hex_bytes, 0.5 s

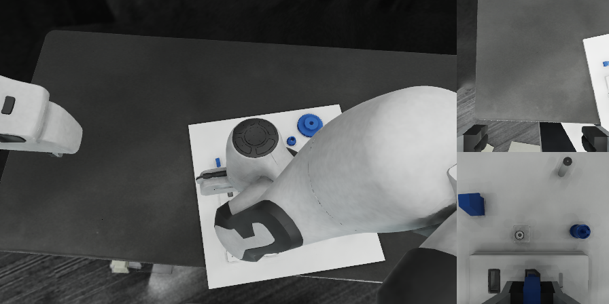R 40 767 206, 0 100 0, 99 0 15, 12. L -298 482 188, -1 100 1, 100 1 -6, 78. Camera 807, 0 94 35, 100 0 0

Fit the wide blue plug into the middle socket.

7F97FC845800800800FFF800800800800800800000
